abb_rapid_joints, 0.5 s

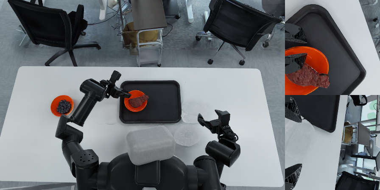R joints 19 -8 -28 -153 19 71 59, 372 -345 183, 77 19 -61, 25 -97 1, 92. L joints -42 36 -38 -85 40 66 -34, 520 134 53, 20 -59 -78, -67 -67 33, 23. Camera 9 6 1350, 36 2 -93, 3 -100 -1
T_ROB_R: MoveAbsJ [19.3,-7.8,-27.6,-152.6,18.8,71.0,59.2], vmax, fine, tool0;
T_ROB_R: g_MoveTo 92.4;
T_ROB_L: MoveAbsJ [-42.1,36.4,-38.5,-85.0,39.9,66.1,-33.5], vmax, fine, tool0;
T_ROB_L: g_MoveTo 23.2;

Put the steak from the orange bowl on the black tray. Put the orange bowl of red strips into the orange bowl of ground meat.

T_ROB_R: MoveAbsJ [17.5,-15.9,-18.6,-151.1,19.2,71.5,60.0], vmax, fine, tool0;
T_ROB_L: MoveAbsJ [-40.1,41.8,-34.4,-95.6,44.9,72.5,-31.7], vmax, fine, tool0;
T_ROB_L: g_MoveTo 23.8;
